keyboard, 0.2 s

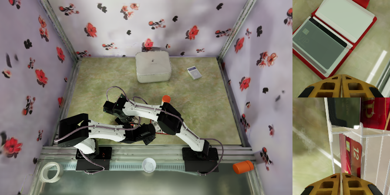R -118 927 362, 3 100 9, 70 -9 71, 0. L 37 920 291, 52 78 34, 53 2 -85, 0. Camera 977, 0 87 50, 100 0 0

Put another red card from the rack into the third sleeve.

R> r7 w1 j1
